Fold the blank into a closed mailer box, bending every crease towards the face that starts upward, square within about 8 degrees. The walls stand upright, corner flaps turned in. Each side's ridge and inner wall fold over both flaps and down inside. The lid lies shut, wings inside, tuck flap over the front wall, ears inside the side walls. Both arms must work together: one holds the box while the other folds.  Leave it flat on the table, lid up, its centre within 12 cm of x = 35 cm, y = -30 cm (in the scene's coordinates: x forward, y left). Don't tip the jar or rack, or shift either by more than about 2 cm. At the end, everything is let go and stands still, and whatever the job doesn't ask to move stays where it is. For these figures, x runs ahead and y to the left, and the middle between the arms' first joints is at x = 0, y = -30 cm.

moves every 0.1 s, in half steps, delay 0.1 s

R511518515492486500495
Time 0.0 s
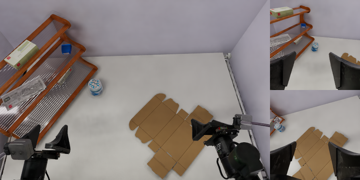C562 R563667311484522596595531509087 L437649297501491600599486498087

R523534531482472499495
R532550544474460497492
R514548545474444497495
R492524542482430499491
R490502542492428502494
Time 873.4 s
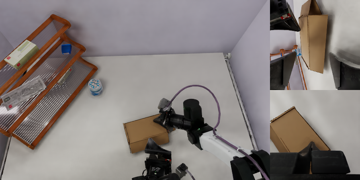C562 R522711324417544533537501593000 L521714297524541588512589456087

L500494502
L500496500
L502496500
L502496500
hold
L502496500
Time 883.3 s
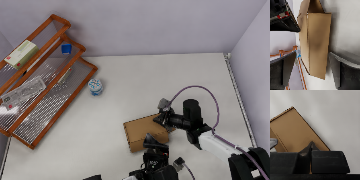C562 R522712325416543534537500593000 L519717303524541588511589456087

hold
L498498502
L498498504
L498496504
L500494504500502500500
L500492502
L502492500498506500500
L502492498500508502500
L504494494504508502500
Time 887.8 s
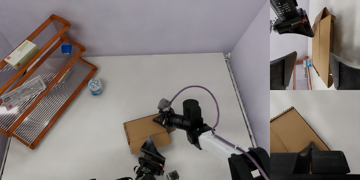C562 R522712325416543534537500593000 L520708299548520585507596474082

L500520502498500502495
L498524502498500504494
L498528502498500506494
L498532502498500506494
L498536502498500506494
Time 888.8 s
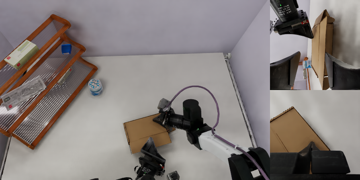C562 R522712325416543534537500593000 L521708299549519585509596474064

L494536504498498508494
L494534504498498508494
L494530506498498508494
L494530506498498508494
L494532504498498508494
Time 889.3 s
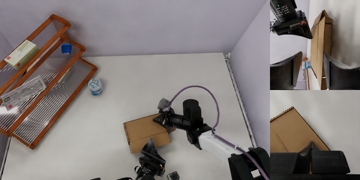C562 R522712325416543534537500593000 L521709299550519585508596474055

L494528504498498506494
L496516504498498504494
L498502504500498500494
L498496502500500498494
L500496502500500498494
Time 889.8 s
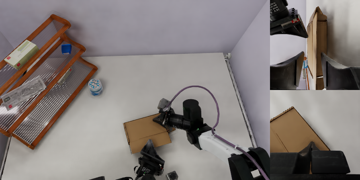C562 R522712325416543534537500593000 L520713299548521585505596473044

L500496500500500498494
L500498500500500500494
L500498500500500500494
L502496498500500500494
L500498498500500500494
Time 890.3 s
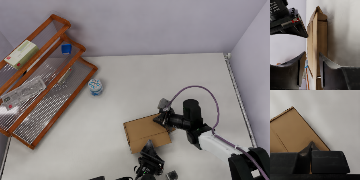C562 R522712325416543534537500593000 L520713299548521585505596473034

L500498500500500500494
L500498500500500500494
L500498500500500500494
L500498500500500500494
L500498498500500500494
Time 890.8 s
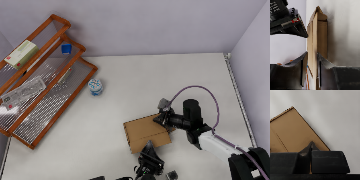C562 R522712325416543534537500593000 L520713299548521585505596473024

L500498498500500500494
L500498500500500500494
L500498500500500500494
L500498500500500500495
hold
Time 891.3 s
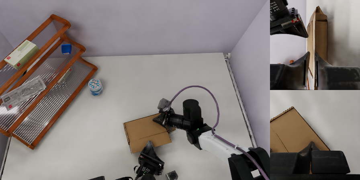C562 R522712325416543534537500593000 L520713299548521585505596473015

hold
hold
hold
L500498500500500500495
L500498500500500500495
hold
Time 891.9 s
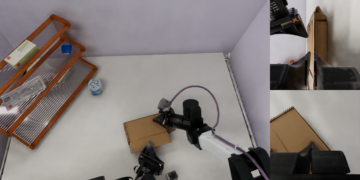C562 R522712325416543534537500593000 L520713299548522585505596473009

hold
hold
hold
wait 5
L502498500500500498495
L502498500500500498495
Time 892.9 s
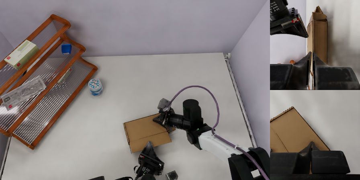C562 R522712325416543534537500593000 L520713299548522585505596473005

L502498500
L502498500
hold
hold
L502498500500500500507
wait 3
R500496500
R500490498
R500484500
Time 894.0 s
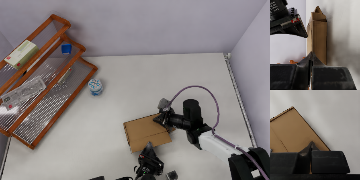C562 R522712325416543534537500593000 L520714299548522585505596472002

R500478500
R498474502
R498468506
R506468508502500504500
R516468511502500508500
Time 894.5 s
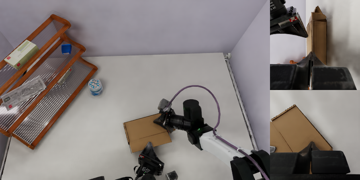C562 R523712323417545532537503593000 L520714299548522585505596472002

R523468513500500510500
R527468513497500512500
R531468513499502512500
R531468515499502512500
R533468516499502512500
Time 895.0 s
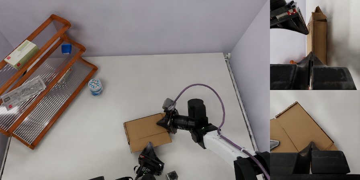C562 R527712321415545528537512592000 L520713299549522585505596472002

R533468516501500512500
R533468518501500512500
R533468518503500512500
R531468519504500510500
R529468521508500510500
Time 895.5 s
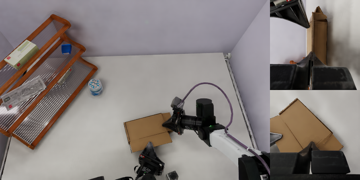C562 R533712320414543526538524589000 L520713299549522585505596472002

R521466525512498509500
R511468527516496507500
R503470530520494507500
R500472534522494507500
R498474538524496507500
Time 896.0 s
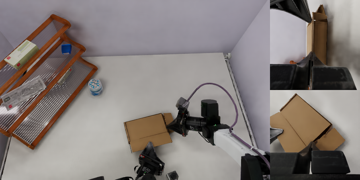C562 R537713318414544524540530587000 L520713299549522585505596472002

R498476538526496507500
R498478540526496507500
R498474540528496507500
R498472540528496507500
R498468540530496507500
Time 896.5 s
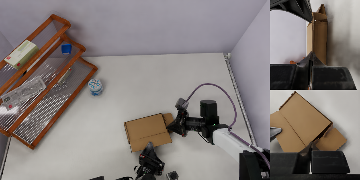C562 R537715318414545523539532586000 L520713299549522585505596472002

R498466540530496507500
R498466540528496507500
R498466538528496507500
R498468536526496507500
R499472532524498505500
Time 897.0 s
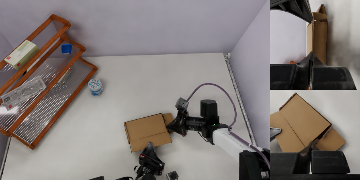C562 R537714319413543524538529588000 L520713299549522585505596472002

R497476528518498503500
R497482522514498503500
R497488514508500500500
R500494508
hold
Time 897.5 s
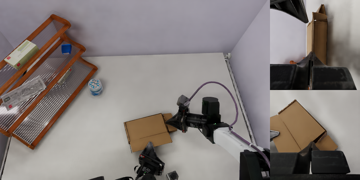C562 R537711323412538527537522591000 L520713299549522585505596472002

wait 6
R502502498
R502504498
R502504498
hold
hold
hold
hold
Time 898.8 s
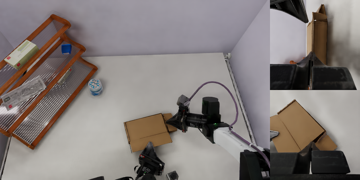C562 R537711323412539527537522590000 L520713299549522585505596472002

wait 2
R498500506
R493498514
R491498518
R489500522
R489504516
R487506515
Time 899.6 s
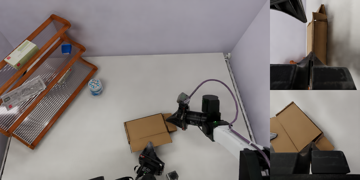C562 R537710325412539528538521590000 L520713299549522585505596472002

R485504515
R485502515
R487502511
R490504506
R490504502
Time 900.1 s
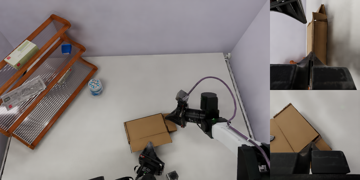C562 R536710328412539528538522590000 L520713299549522585505596472002

R490504502
R490504502
R490504502
R492502502
R496500504
R498496504
R500496504
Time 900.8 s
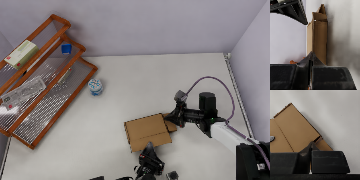C562 R535711328412539527537523590000 L520713299549522585505596472002

hold
hold
hold
hold
hold
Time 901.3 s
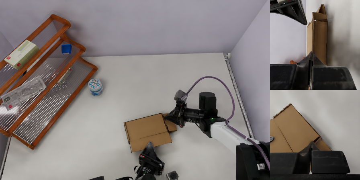C562 R535711328412539527537522590000 L520713299549522585505596472002

R500502500
hold
R500504500
R500506500
R500508498
R500510498
R500510498
R500512496
R500512496
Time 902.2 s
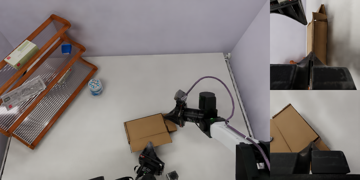C562 R535711329412539527537521590000 L520713299549522585505596472002

R500512496
R500514494
R500514494
R500514492
R500514492
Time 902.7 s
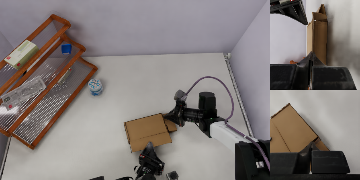C562 R535712329412538528537521590000 L520713299549522585505596472002

R500516490
R500518490
R502518490
R501518488
R501518488
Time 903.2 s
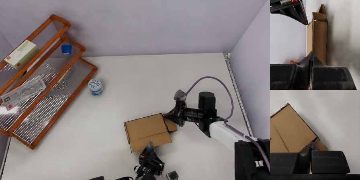C562 R534712330412538528537520591000 L520713299549522585505596472002

R501518488
R503520486
R503522486
R503520486
R503520484
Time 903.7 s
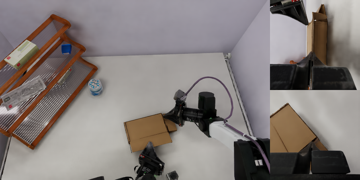C562 R534713330412538528537520591000 L520713299549522585505596472002

R503518484
R503516484
R503516484
R503516484
R501516486
R500510492
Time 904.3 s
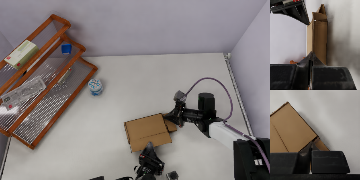C562 R535714329412538528537521590000 L520713299549522585505596472002

R500508492
R500500500500500500500
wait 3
R502500500
hold
R504502500 L500496500498500498500
R504502502 L498492500494500498500
R504502502 L498486500490500496500
R504502500 L498480500484500495500
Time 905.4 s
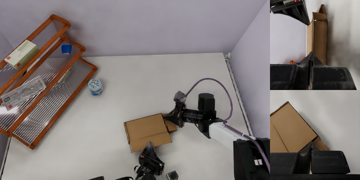C562 R534714329412538528537520591000 L520713299549522585505596472002

R504500502 L500474502480500493500
R504500502 L500472504478500493500
R504500502 L502472506474500493500
R504500502 L504470508472500493500
L504468510470500493500
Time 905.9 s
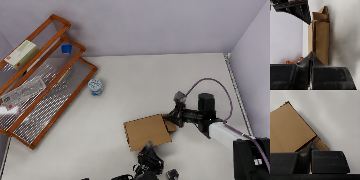C562 R534714329412538528537521591000 L519709299549529582509592463002

L501466512470500491500
L501466514468500491500
L501466514466500488500
L499466516464500488500
L499464516464500488500
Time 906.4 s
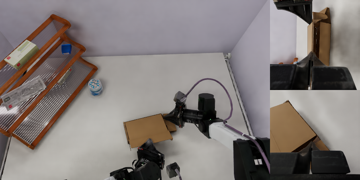C562 R535714329412538528537520591000 L519704301551540576512584448002

L499464516466500488500
L499468514470500489500
L498474510476498491500
L498476508480498491500
L498472510480498491500
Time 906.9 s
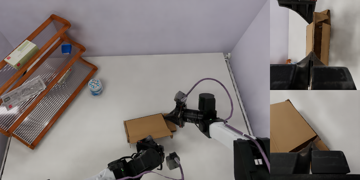C562 R535714329412538528537520591000 L519701303553550569516574435002

L498470510484498493500
L497468512484498493500
L495468512486498491500
L495470512488498491500
L498470510492498494500
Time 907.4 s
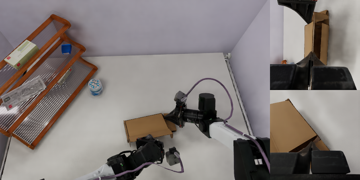C562 R535714329412538528537520590000 L519700304554555564517567428002

L498472508496496494500
L498472508498496496500
L498474508498496496500
L498474508
L498476508
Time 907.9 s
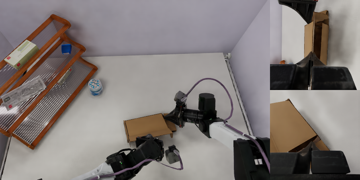C562 R535714329412538528537520590000 L519699304554556563518565426002

L498482504
L500490502
hold
L502500496
L502502498
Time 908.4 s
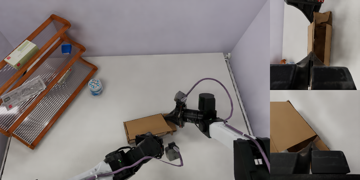C562 R535714329412538527537521591000 L518696305554555564520565427002

L502502498
L502502498
L502502498
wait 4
L502498502496502498500
L500494504492502498500
L500488508486502495500
L497484514480500493500
L495482518474500491500
L495482518470500489500
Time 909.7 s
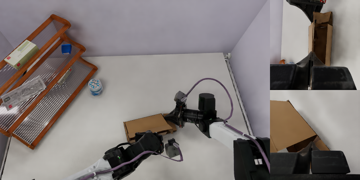C562 R535714329412538527537521591000 L518694307554558561521561424002

L495486518468502489500
L497492514464502490500
L500496510462506490500
L501504512460506490500
L499518512458506492500
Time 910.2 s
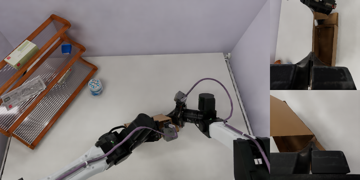C562 R535715329412539528538521590000 L516686313558561554528548417002

R498496500 L498528510456506494500
R498496500 L502532500464506496500
R498496500 L504528498468506497500
R498496500 L506526496470506497500
L506522500474506497500
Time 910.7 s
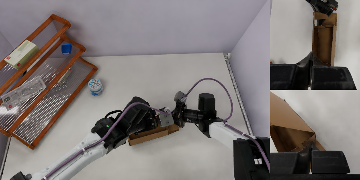C562 R535715329412539528538521590000 L514684317561566544529533410002

L504522506476504497500
L502524506476506497500
L504524504476506497500
L504524504478504497500
L504524504478504497500
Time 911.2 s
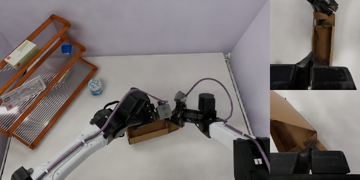C562 R535715329412539528538521590000 L513683319562568538530525408002

L506526498480504497500
L508526498484504497500
L506528494486504499500
L508526494488504499500
L508526496488504499500
